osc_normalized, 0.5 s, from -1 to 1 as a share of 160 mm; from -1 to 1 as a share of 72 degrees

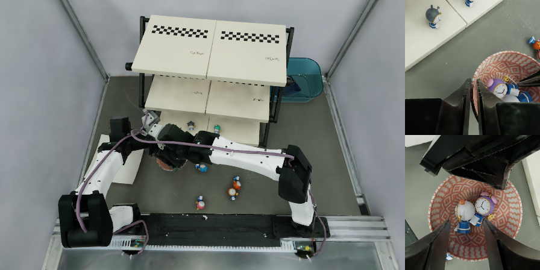R 206 160 164, 31 57 -76, 89 -46 1, 43. L 274 186 143, 43 -79 -43, -75 -58 31, 7. Camera -145 21 958, 49 3 -87, 2 -100 -3

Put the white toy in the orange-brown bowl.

[-0.049, -0.059, 0.197, -0.013, 0.025, -0.029, -0.01, -0.001, -0.004, 0.008, -0.002, -0.003, 0.004, 1.00]
